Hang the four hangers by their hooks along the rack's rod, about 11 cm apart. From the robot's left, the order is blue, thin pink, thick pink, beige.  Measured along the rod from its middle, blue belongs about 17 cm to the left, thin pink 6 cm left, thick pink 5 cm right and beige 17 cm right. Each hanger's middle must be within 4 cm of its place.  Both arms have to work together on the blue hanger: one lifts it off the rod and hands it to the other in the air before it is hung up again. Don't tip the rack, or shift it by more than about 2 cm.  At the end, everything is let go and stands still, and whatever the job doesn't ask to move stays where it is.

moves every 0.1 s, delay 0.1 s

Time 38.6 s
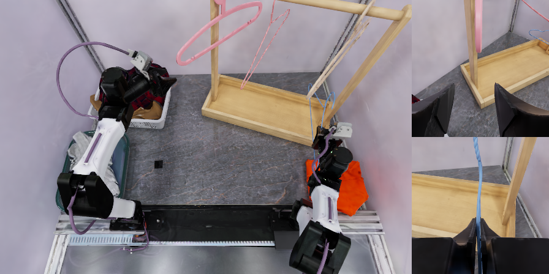C561 R600694368515501599599501485003 L466652399574501568568502426050

L506495501498502498500
L503495500
L501495499
L501495498
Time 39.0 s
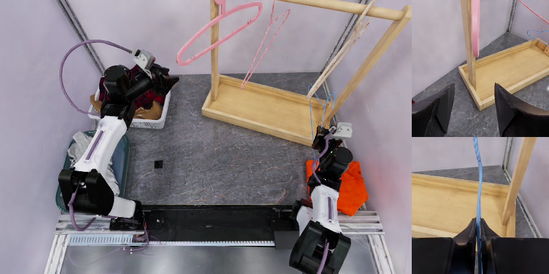C561 R600694368515501599599501485003 L468652400575501566566501425050

L501495498
L501495498
L501496498
L501498498
L501501499
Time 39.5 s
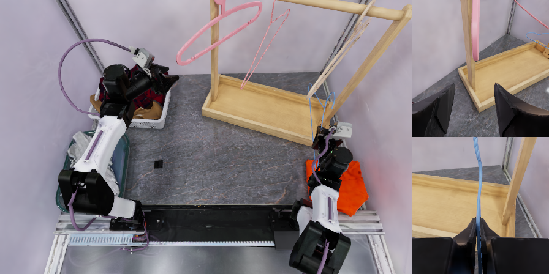C561 R600694368515501599599501485003 L468650400575499566566501425050

L500503499
L500503499
L500503499
L500503500
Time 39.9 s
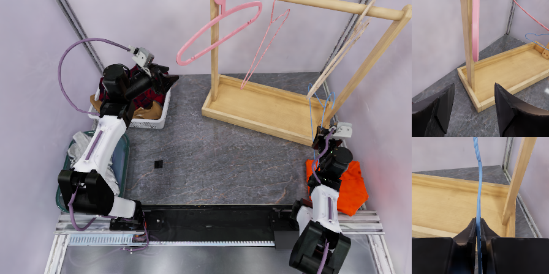C561 R600694368515501599599501485003 L468650400575500566566500425050

hold
hold
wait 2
L508500508501500500494
L517500515501500500494
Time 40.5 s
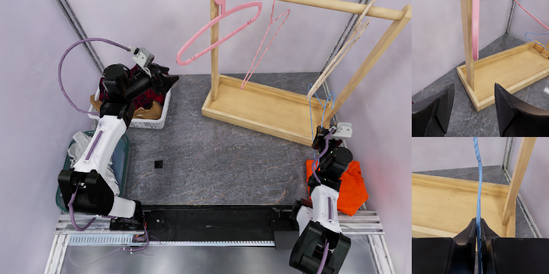C561 R600694368515501599599501485003 L468650400575500566566499425050

L526500524501500500485
L528498526501499500489
L524495526502498500492
L513493518503497500500
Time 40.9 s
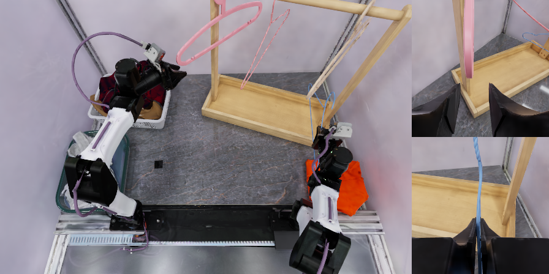C561 R600694368515501599599501485003 L476652405577502564564498423035

L510493515503497500494
L508494513503497500494
L510494513503497500495
L508496511
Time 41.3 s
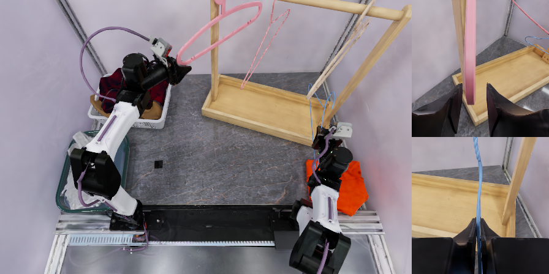C561 R600694368515501599599501485003 L481651410576501565565498424029

L504497507502498500471
L500495504502498500472
L499495503502498500483
L499495502502498500494
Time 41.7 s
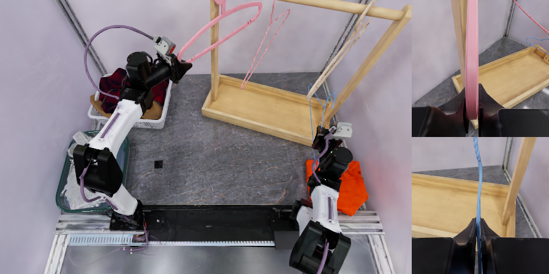C561 R600694368515501599599501485003 L482652411576502565565498424007

L499495502502498500494
L499495502502499500494
L498487500
L497480497
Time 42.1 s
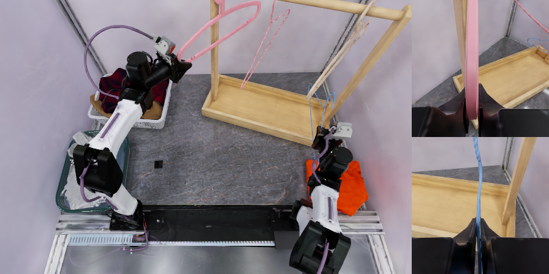C561 R600694368515501599599501485003 L482652412575502566566498425007

L497482497
L497488497
L497496498
L497498498
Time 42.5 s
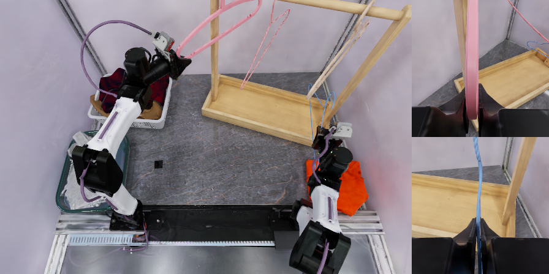C561 R600694368515501599599501485003 L482648412575501566566499425007

L497497498
L498495498
L499495497
L499495497
L499495497
L499496498
L499496498
L499496498
L499496498
L497495495
L495496492
